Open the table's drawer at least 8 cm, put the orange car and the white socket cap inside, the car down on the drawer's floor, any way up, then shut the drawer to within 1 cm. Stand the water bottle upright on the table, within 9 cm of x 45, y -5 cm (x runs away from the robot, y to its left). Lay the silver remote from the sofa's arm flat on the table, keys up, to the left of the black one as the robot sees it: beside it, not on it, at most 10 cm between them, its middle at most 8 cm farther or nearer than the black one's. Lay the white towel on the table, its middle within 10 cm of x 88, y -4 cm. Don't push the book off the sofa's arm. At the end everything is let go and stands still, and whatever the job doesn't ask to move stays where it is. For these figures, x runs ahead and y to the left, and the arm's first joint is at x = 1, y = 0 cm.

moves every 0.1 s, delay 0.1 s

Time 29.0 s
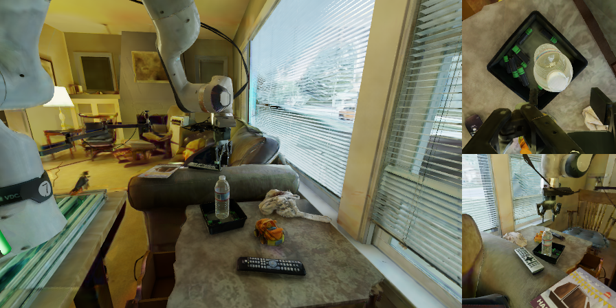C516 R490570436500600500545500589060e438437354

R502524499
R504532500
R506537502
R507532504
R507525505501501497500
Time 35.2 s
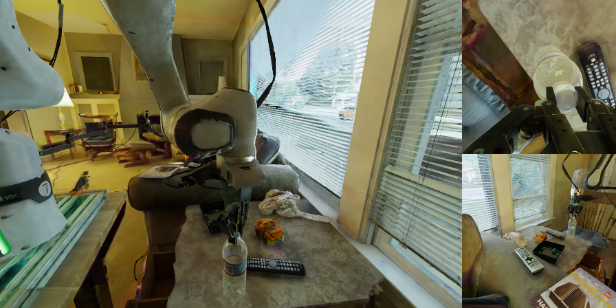C516 R502585348501600500545499589027e431431326

R498498499
R498498499
R498498499
R499498498
R499498498
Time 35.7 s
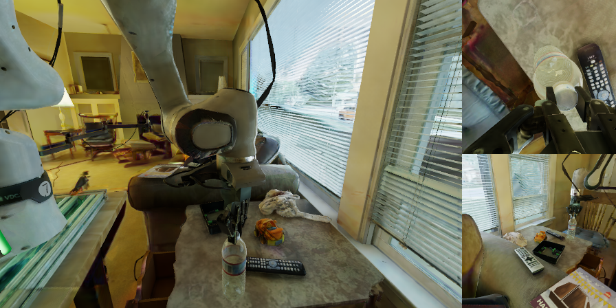C516 R502585349500600500545500589027e432431326

R499498498
R499498498
R499498498500500500534
R499499499500500500534
R499498499500500500534
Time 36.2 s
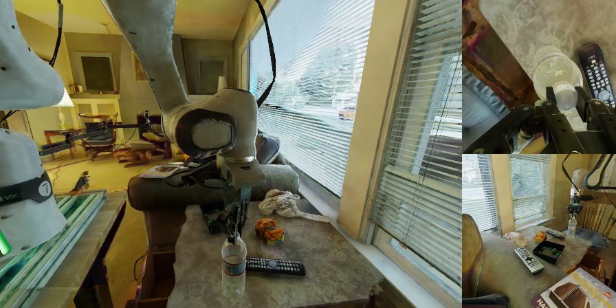C516 R502585348500600500545500589031e431431326

R499499500500500501524
R498496500500500501516
R498493501501500501507
R498482501
R498472500
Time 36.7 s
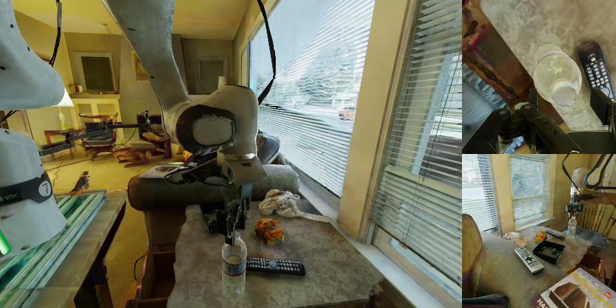C516 R502583348500600500546500589060e430430326

R506459502500499500505
R514449504500499500505
R526454508500499500511
R537462510500498500507
R534477510501498500507
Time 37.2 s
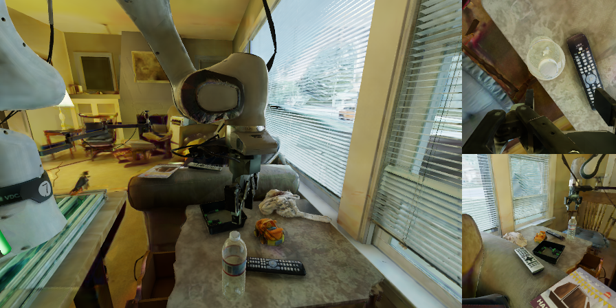C516 R508568349500600499547501588070e423425329

R528489509
R517500508503499501500
R510506508503499502500
R506509507503499502500
R505509507503499502500
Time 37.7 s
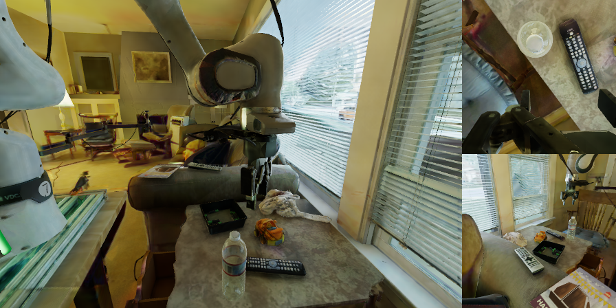C516 R515561350501600498546502589074e423424330

R505509507503499501500
R505508506503499501500
R504507505
R504506502
R503503500
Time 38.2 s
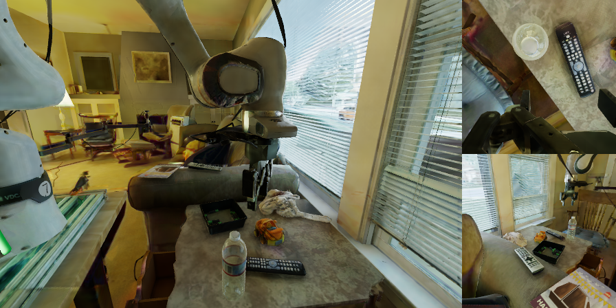C516 R515563352500600500546500589074e424425330

R502501500
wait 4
R499499499
R499499499
R499499499
hold
hold
R501499500500501500500e500500500
R505502500502504501500e505504498
R512506502505508504500e513510496
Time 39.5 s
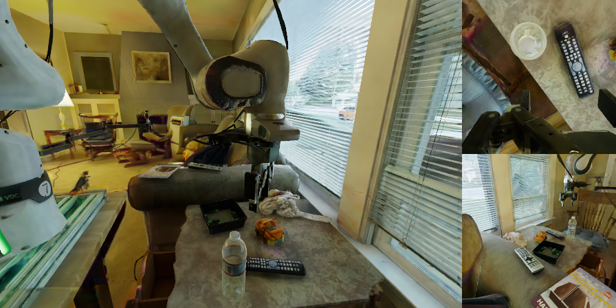C516 R516563352499600501546500589074e426427329

R520511504508512507500e524519493
R528519508511515510500e536530490
R533529512514518513500e546541488
R537539515517521516500e554553488
R539547518519522519500e559564490
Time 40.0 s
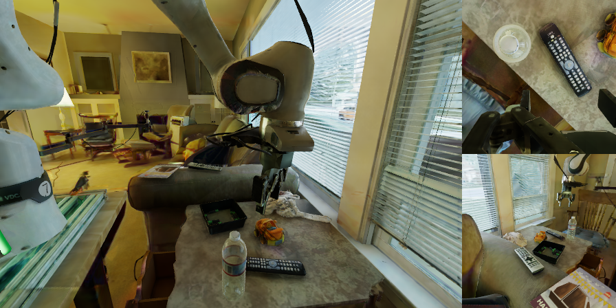C516 R523566353493599512562494578074e432432328

R540554522520522520500e561574494
R540558526521522520500e560582499
R539561530521521520500e556589505
R537562533521519520500e551594511
R534560536520517518500e544597515
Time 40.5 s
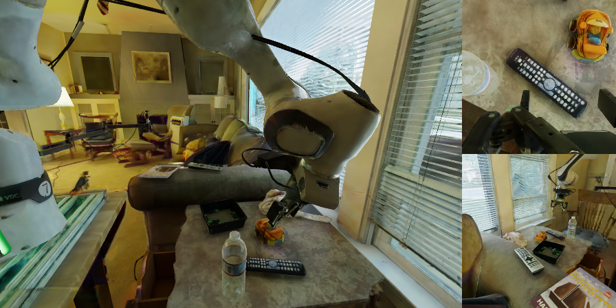C516 R534582361480589541584494554074e450453328

R531558538519514516500e536598518
R526554540518511514500e527596520
R521549540517508512500e520593521
R515543539515505509500e513587520
R510538536513503507500e507579518
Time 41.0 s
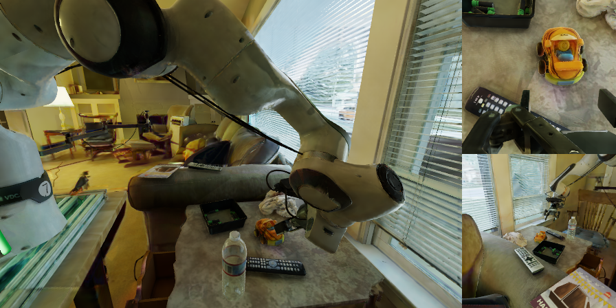C516 R543598376475572565593498538074e461480334

R506531531511501506500e502570515
R502525524509500505500e499559511
R500519515506500504500e498546506
R499515506503500503500e498533502
R498511499502500503500
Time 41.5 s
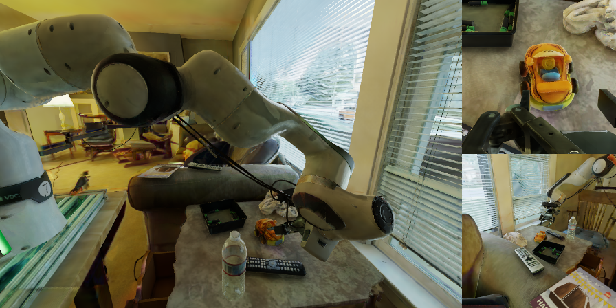C516 R546606388474563573594498535074e462497340

R496508496501500503500
R495508496501500504500
R494508496501500504500
R495508497501501503500
R497507497
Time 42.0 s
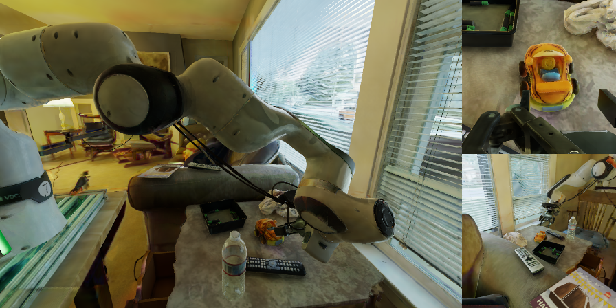C516 R545607388473562574593498536074e462501340

R499503498
hold
R501497501
R501496502
R500498502
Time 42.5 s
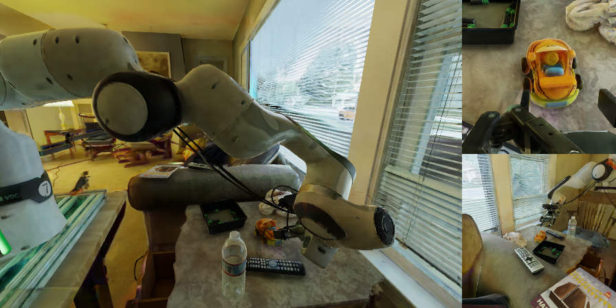C516 R545609387472561574594500535074e462503340

R499498502
hold
hold
hold
hold
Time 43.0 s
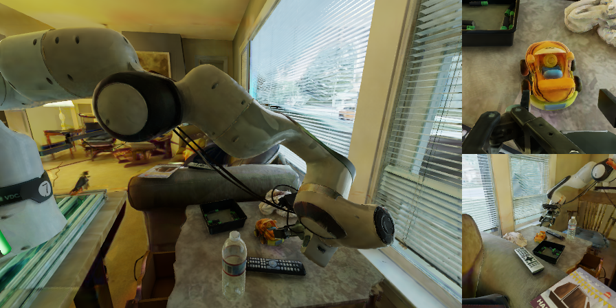C516 R545608388472561574594499535074e462503340

hold
R498502501
R497503504
R494509510
R492514516
R492519521
R492523524
R495522521
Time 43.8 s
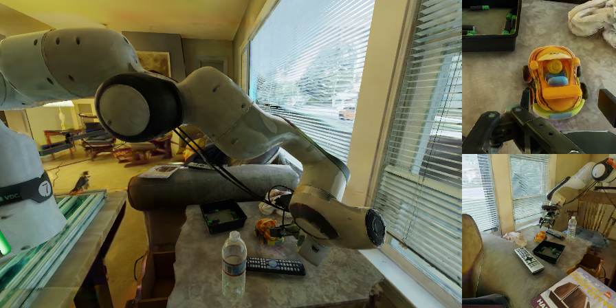C516 R542611392471559575594501535074e462503341

R497520516
R500515509
R502511503
R504508501
R504507500
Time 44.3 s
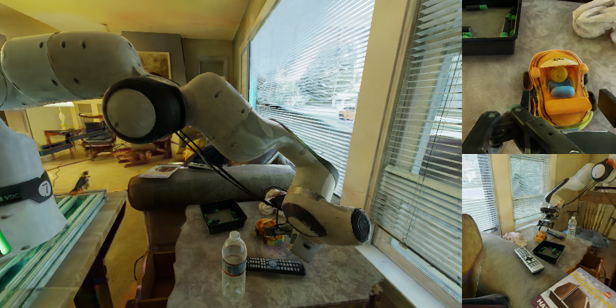C516 R540614397471560575593502536074e462504343

R504507500499501498460
R504507500499501498460
R503507500499500498460
R502506501499500498460
R501504501499499499460
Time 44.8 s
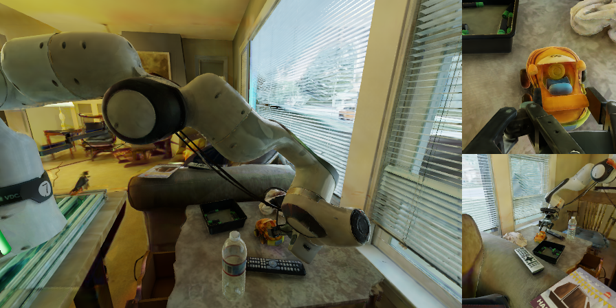C516 R541615396472560575594501534050e462504343

R501504501499499499460
R501504500499499499460
R501504499499500499460
R501504499
R502504498
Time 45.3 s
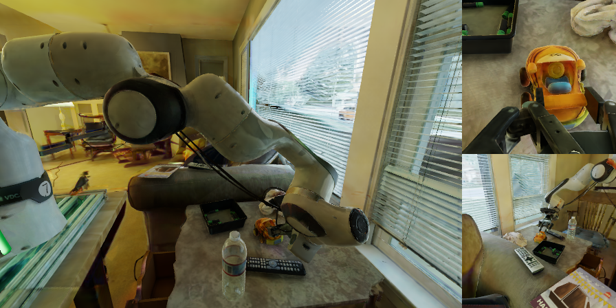C516 R541615397472560575594501535048e462504344

R502504498
R502504498
R502504498
R502504498
R502504498
R502503498
R502503498
R502503498
R502503498
R502503498
R502503498
R502503498
R502503498
R502503498
R502503498
R502501498
R502499498
R502490498
R502482498
R501460498
R499439499
R479424497496505507490
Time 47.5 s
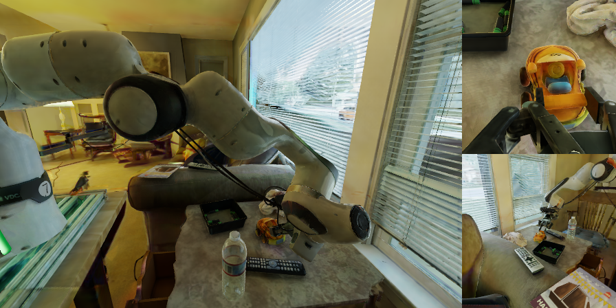C516 R543613397474562574594499534048e462501344

R461418493493511514490
R435433489487518522490
R414449486484524528490
R393467484481527533490
R375481483481529537490
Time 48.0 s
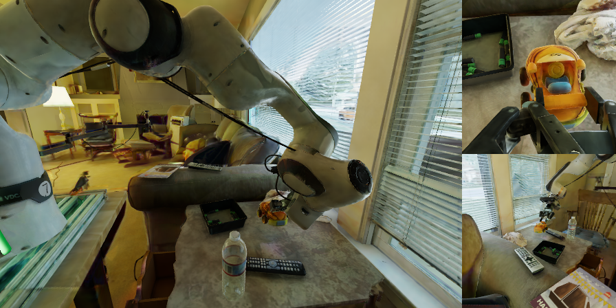C516 R540592395480567571598512516048e460474346

R366490483480531537490
R368489483479532535490
R379481484478532531490
R389473486478533527490
R395469488478533524490
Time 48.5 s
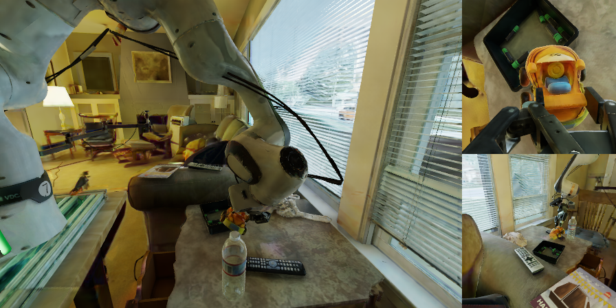C516 R504595388476576560583548472048e448449353

R396470488478534522490
R396473488477533521490
R397475488476533520490
R399481488476533518490
R401486489476532516490
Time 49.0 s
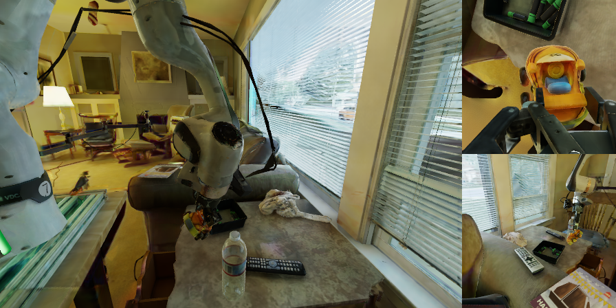C516 R472593382477587543549549428048e433433359

R413499489480528513490
R424510489483523510490
R442516491488517507490
R455519493491513505490
R468516496494509504490
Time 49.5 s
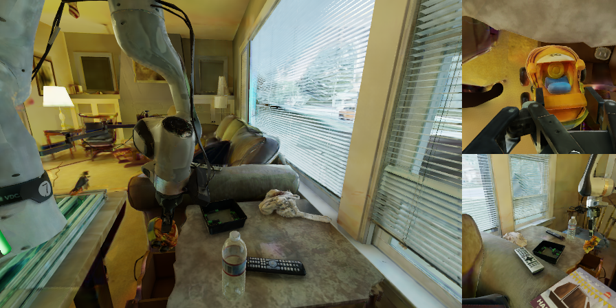C516 R447597376476593527518531407048e425429364

R477512499496506504490
R484505503499503503490
R489500506
R493497509
R494495510
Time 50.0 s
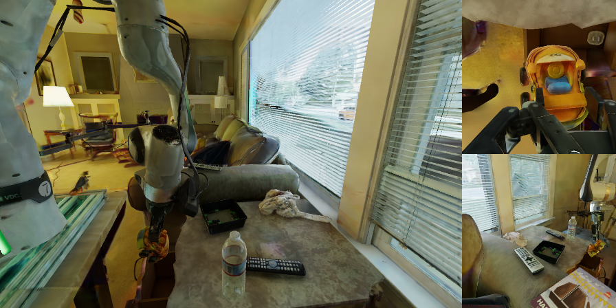C516 R441602373476594522511526404048e428432368

R493495510
R493495509
R493495508
R495495505
R496495502
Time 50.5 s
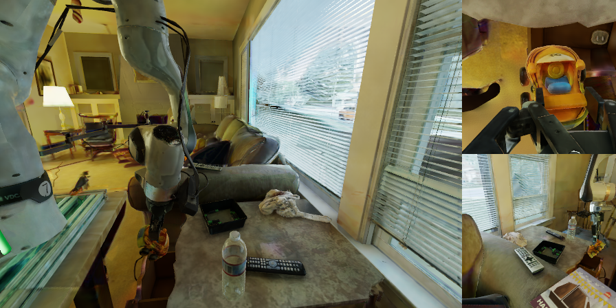C516 R440602375475594523512526404048e428432368

R498495500
R499495500
R499495501
R499496502
R499497502
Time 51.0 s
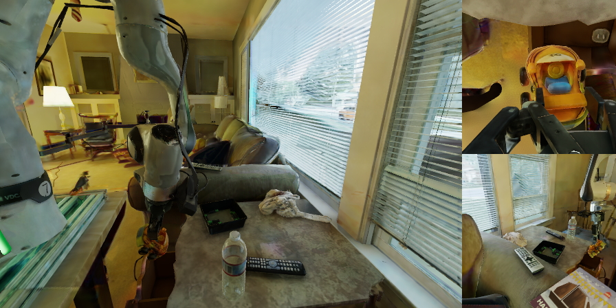C516 R440601375475594524510527404048e428432367

R499499502
hold
hold
hold
hold
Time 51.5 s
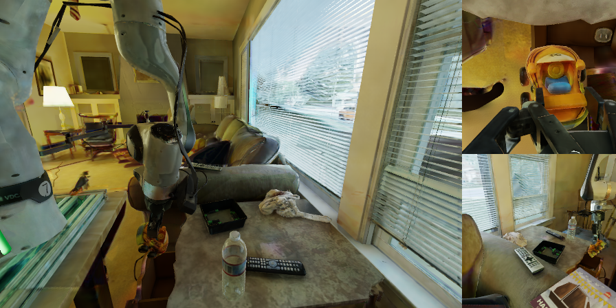C516 R440601376475594525510528404048e427431367

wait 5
R500506499
R501510499
R502522499499499502490
R504533499499499504490
R507549499499498505490
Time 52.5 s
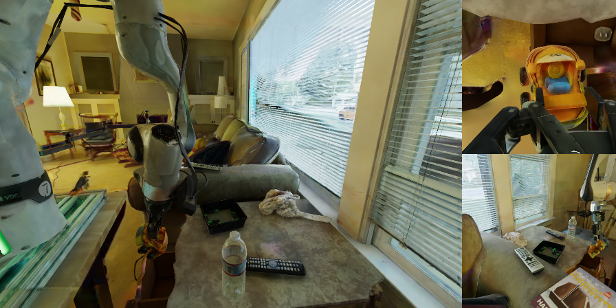C516 R439602376474593524510528404048e429433367

R508561499499498506490
R508565498499497507490
R507565497500497507490
R507559497500497506490
R508554497500498504490
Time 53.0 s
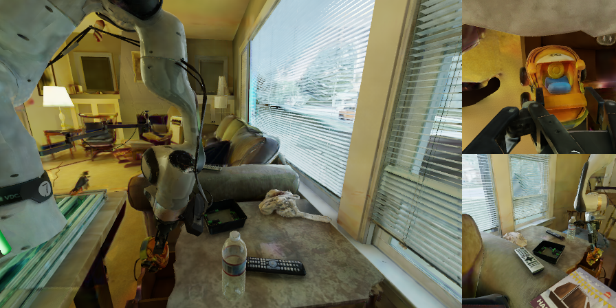C516 R441618376466591523509527404048e441447373

R509546498500498503490
R508541498500498503490
R507537498500499500490
R506535498500500498490
R505532498501502493490
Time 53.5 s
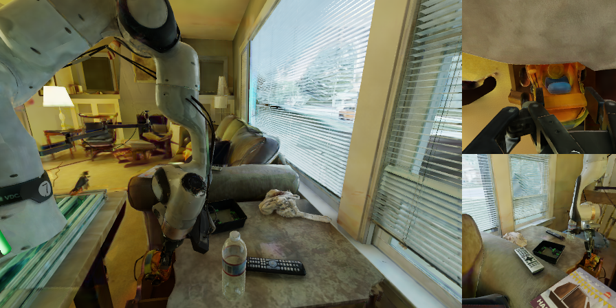C516 R443631376463590522510528404048e448461375

R505530498501503488490
R505527496501503484490
R504524495501503483490
R503523494500504482490
R503522494500503482490
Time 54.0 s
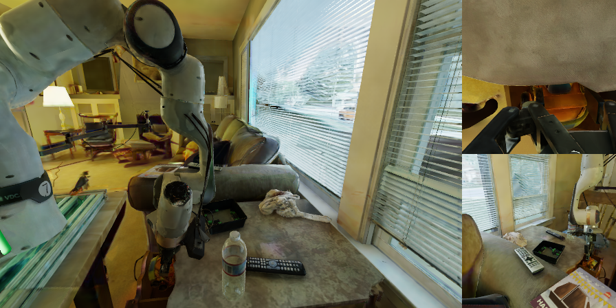C516 R444638377478594527508530405048e452468372

R501523494499503482490
R501524494499502482490
R500523494498501484490
R498521494497500486490
R496515493497499491490
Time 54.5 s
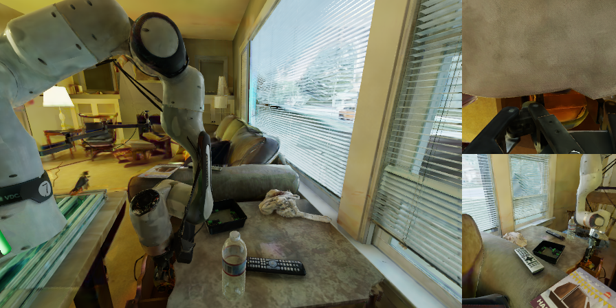C516 R446644378502595531507531405048e452473376

R496510492497498494490
R496507491497498497490
R497505491497499498490
R497505491497499498490
R496505492497499498490
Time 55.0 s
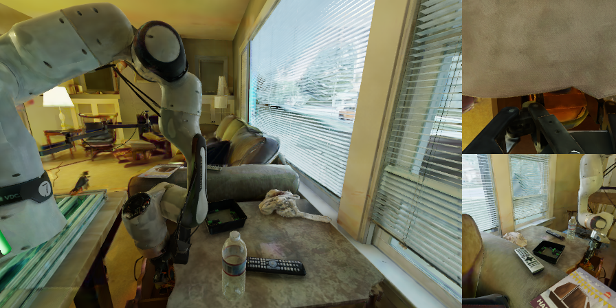C516 R446646378507595531509530405048e450475381

R495505493497499499490
R495505493
R496505494
R496505494
R497505494
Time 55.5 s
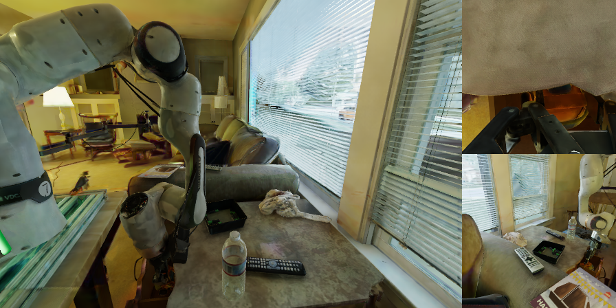C516 R446646377508595529510529405048e450475382

R497505494
R498504495
R499504495
R499504495
R499504495
R499504495
R499504496
R499504496
R499504496
R499504496
R499504496
R499504496
R499504496
R499504496499500501514
R499504496499500501512
